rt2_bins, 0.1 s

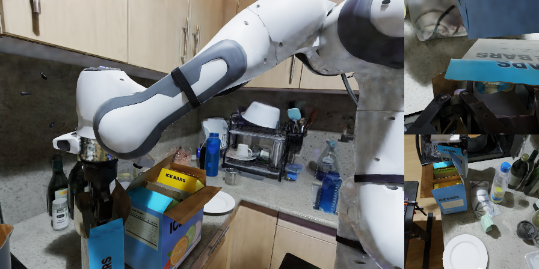R 530 248 185, 17 -6 -98, -94 28 -18, 56. Camera 90 469 478, 57 -81 -17, -81 -58 7

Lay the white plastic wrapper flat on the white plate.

0 126 129 123 128 128 128 94
